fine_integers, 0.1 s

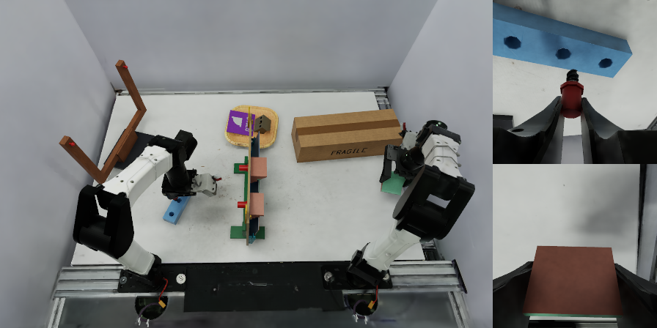R 285 -461 83, 22 5 -97, -21 -97 -9, 64. L 246 253 89, -7 3 -100, -100 5 7, 17. Camera -161 5 959, 51 1 -86, -1 -100 -2
28522,-46127,8327,-30330,3398,-3352,6405,24596,25339,8920,21459,-22561,-1048,1659

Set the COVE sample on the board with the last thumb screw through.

35900,-42728,13815,-28594,2215,-6918,2282,26367,23103,16475,21815,-21559,1060,0
